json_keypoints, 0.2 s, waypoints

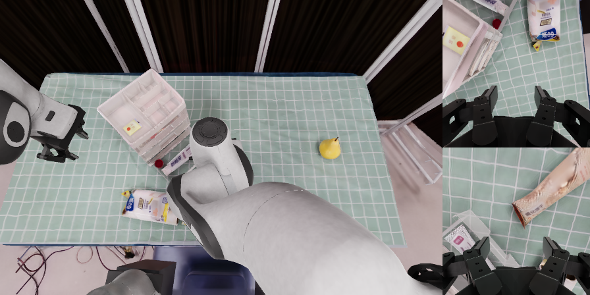R 382 40 123, 3 4 -100, -98 -22 -4, 72. L 380 383 286, 0 0 -100, -98 17 0, 50. Camera 178 -7 869, 36 2 -93, 8 -100 1
{"right": {"points": [378.8, 35.1, 242.7, 426.8, 49.9, 124.4, 337.4, 29.9, 121.2]}, "left": {"points": [379.9, 383.1, 405.6, 345.9, 388.9, 285.4, 414.7, 376.8, 285.7]}}

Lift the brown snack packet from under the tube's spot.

{"right": {"points": [330.5, -33.8, 233.3, 376.8, -33.7, 113.4, 285.8, -22.5, 113.4]}, "left": {"points": [380.1, 383.3, 405.5, 346.1, 389.1, 285.4, 414.9, 377.0, 285.6]}}
